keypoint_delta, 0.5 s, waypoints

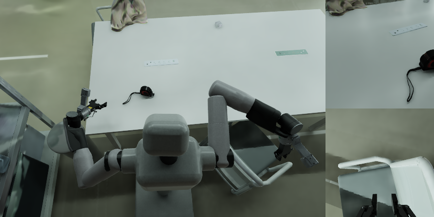R 622 947 241, 29 91 -30, -91 18 -37, 23. L -403 1097 646, 29 57 77, 94 -1 -35, 70. Camera 1243, 1 88 48, 100 -2 0

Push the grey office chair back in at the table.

R451531408464521573448517607
